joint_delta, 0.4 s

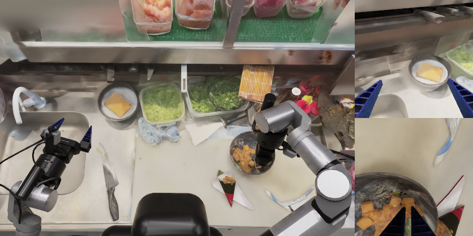R joints 79 -140 -83 -88 -114 87 40, 333 -340 101, -27 -7 -96, -94 24 25, 11. L joints 8 41 29 -136 59 48 93, 442 317 217, 94 -26 -22, -27 -96 -2, 103. Camera 35 -32 1211, 40 -1 -92, 0 -100 1

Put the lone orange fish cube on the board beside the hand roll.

R447602445309462482491497
